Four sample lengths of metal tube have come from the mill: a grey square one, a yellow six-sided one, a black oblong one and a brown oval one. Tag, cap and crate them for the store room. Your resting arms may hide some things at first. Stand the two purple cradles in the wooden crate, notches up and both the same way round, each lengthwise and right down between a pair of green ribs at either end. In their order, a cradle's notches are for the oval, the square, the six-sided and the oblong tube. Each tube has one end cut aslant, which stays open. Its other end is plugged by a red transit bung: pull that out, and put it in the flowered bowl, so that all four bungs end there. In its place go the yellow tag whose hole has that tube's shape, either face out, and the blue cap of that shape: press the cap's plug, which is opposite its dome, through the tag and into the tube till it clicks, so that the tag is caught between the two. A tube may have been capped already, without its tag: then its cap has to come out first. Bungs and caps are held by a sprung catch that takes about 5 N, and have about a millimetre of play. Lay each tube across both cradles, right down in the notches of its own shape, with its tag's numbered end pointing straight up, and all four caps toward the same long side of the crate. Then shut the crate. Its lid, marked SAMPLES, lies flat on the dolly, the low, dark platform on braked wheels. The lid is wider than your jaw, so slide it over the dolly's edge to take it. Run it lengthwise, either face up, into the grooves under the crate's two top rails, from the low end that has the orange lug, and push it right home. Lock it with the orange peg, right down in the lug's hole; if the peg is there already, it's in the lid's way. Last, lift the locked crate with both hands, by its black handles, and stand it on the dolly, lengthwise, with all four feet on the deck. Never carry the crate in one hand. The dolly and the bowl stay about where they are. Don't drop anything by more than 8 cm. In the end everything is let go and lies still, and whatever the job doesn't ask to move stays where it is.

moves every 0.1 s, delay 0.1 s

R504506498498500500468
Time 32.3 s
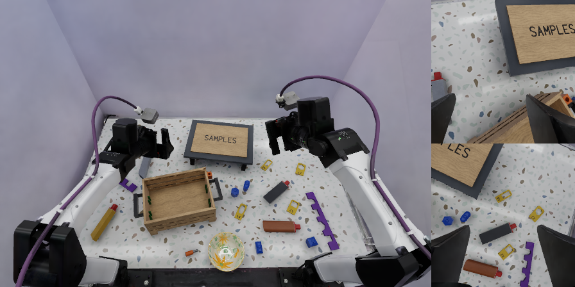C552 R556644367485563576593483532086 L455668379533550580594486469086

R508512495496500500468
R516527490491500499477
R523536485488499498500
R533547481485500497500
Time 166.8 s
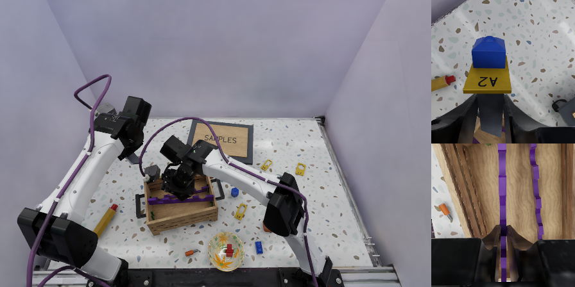C552 R474687336455589490493508599008 L428657364447570548564497576028

R592472537510487499493
R592483526508486499493
R588489517506485501493
R585496510506484502493
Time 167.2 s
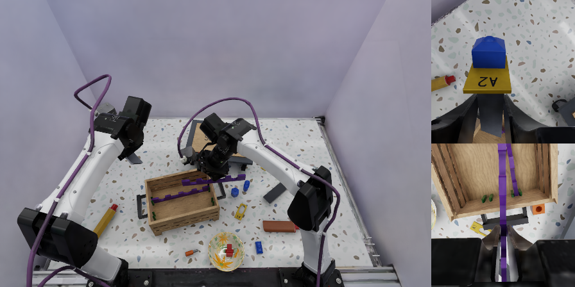C552 R503680350458591495491501600008 L428657364447570548564497576028

R583501507506484504493
R581510500506482504493
R580518496506481505493
R576529487505482505493
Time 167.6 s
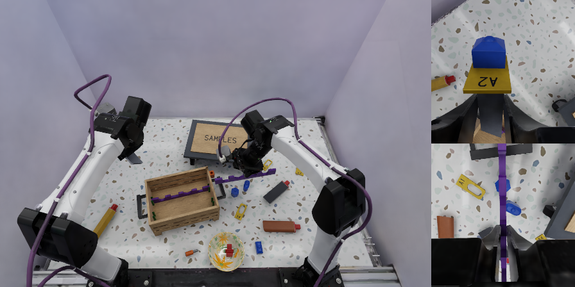C552 R532683354459591494483499598008 L428657364447570548564497576028

R573535482505483507493
R564538476504489507493
R555537474503494508493
R538534474502499507493
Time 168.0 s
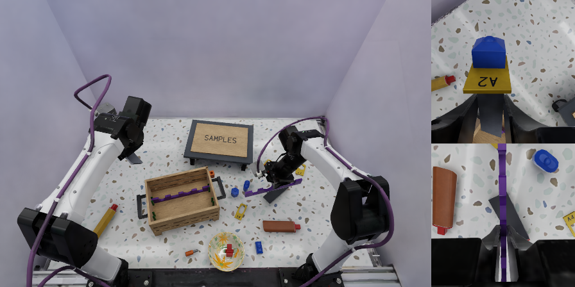C552 R558696348458590488477502597008 L428657364447570548564497576028

R526532477501502506493
R510525482500500505493
R502520486500499505493
R496512490500498505493
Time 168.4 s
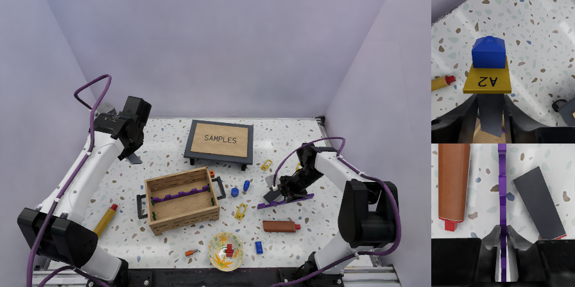C552 R569707341456589488480504598008 L428657364447570548564497576028

R495510490499499504493
R494506491499499504493
R495504492499499504493
R495503492499499504493
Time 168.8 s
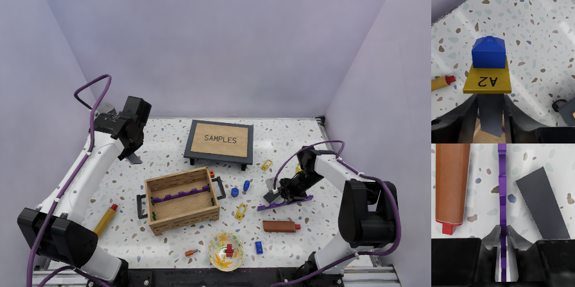C552 R569709341455589488479503598008 L428657364447570548564497576028

R495503491498499504493
R495503491498499503493
R495503490498499503493
R496502492498499503493
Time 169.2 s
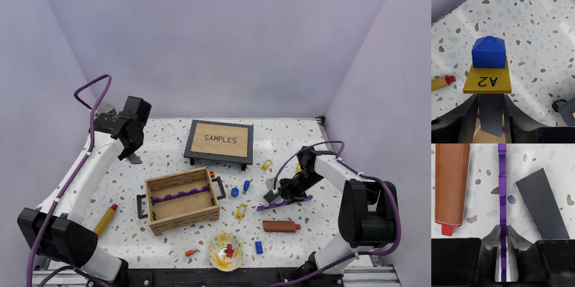C552 R568709340455588488479503598008 L428657364447570548564497576028

R497500495
R498498498
R499499498
R500499498
